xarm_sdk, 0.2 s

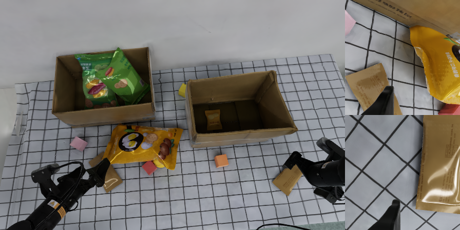R 209 -350 87, 2 -1 -100, -73 -68 -1, 100. L 271 257 133, 71 -38 -59, 6 -81 58, 100. Camera 176 45 759, 35 -3 -93, -6 -100 1
right.set_servo_cartesian([209.5, -349.9, 86.7, -179.5, -1.3, -47.0])
right.set_gripper_position(850)
left.set_servo_cartesian([271.1, 257.3, 133.3, 135.7, -33.8, 32.5])
left.set_gripper_position(850)

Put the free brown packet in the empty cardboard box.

right.set_servo_cartesian([213.3, -355.5, 67.9, -179.4, -0.3, -49.0])
left.set_servo_cartesian([270.9, 261.1, 132.6, 136.0, -33.9, 33.4])
